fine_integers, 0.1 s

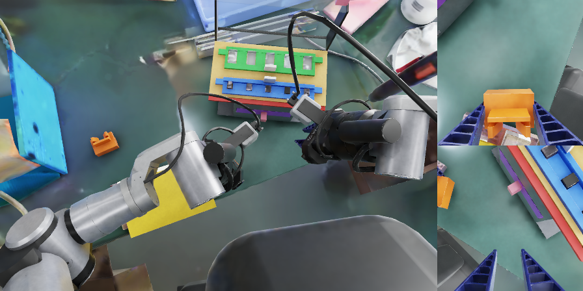R 339 -180 123, 33 33 -88, 71 -70 0, 30. L 318 -15 42, 19 -32 -93, -85 -53 1, 56. Camera 152 36 919, 24 -4 -97, -15 -99 0
33929,-18010,12291,-26579,-11086,-6672,2979,31756,-1467,4240,25512,-14071,4806,5605

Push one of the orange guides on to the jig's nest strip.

33952,-18012,12296,-26580,-11077,-6677,3026,30639,-2148,4155,24717,-15106,4831,4038
